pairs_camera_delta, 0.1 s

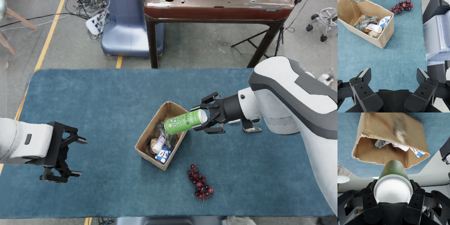R 91 20 646, -81 27 51, 0 89 -46, 54. L -252 128 554, 40 36 84, -1 92 -39, 80. Camera 875, 1 -39 -92

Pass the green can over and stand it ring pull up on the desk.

R: position x=-56 y=+41 z=-39 rotation rx=+3.7 ry=-20.3 rz=+9.2 grip=-40 | L: position x=+26 y=-12 z=+19 rotation rx=-0.1 ry=+19.2 rz=-8.6 grip=+1
